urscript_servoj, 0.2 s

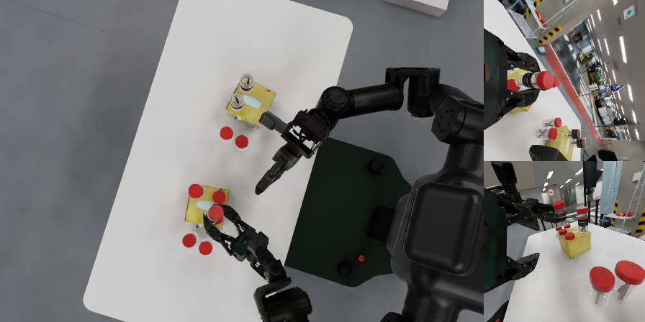R joints -6 -29 22 -111 -134 34 -50, 381 26 151, 27 80 -54, -33 -45 -83, 62. L joints -16 59 -45 -126 37 21 24, 505 130 182, 86 -39 -33, -49 -81 -32, 38. Camera 441 39 1372, 2 -6 -100, -95 -31 0
servoj([-0.1093, -0.5069, 0.3792, -1.9460, -2.3448, 0.5937, -0.8770]) # right
rq_move(88) # right
servoj([-0.2784, 1.0333, -0.7775, -2.1967, 0.6528, 0.3706, 0.4159]) # left
rq_move(154) # left

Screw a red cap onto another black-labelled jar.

servoj([-0.2996, 0.9986, -0.7269, -2.0232, 0.7573, 0.2403, 0.2331]) # left
rq_move(191) # left
